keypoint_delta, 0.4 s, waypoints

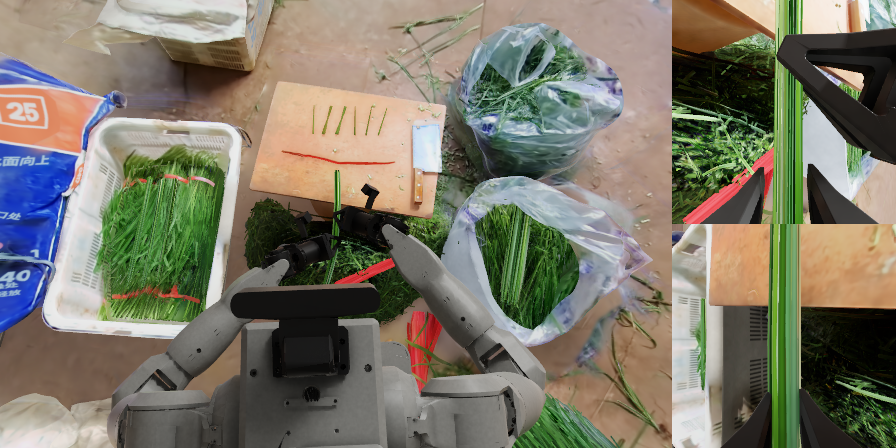R 3 1294 475, -62 64 45, 70 71 -4, 16. L -9 1299 401, 64 61 47, 70 -71 -4, 27. Camera 1367, 0 94 33, 100 0 0

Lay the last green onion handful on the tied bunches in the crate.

R500499500503505500496497500 L500500500490511500510491498
